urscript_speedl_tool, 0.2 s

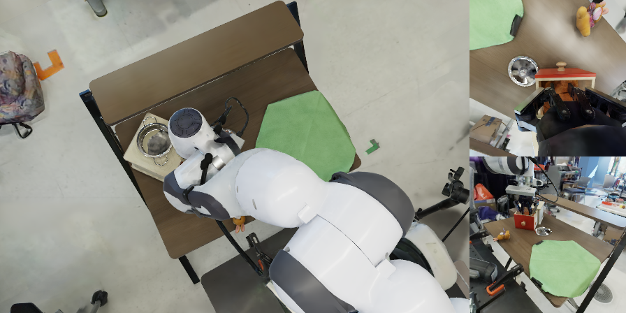R -97 1130 305, 1 100 0, -44 1 -90, 36. Camera 1197, 0 96 28, 100 0 0

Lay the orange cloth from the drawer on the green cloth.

speedl(in_tool([0.003, -0.003, 0.003, 0.01, 0.01, -0.01]), a=5)
rq_move(254)
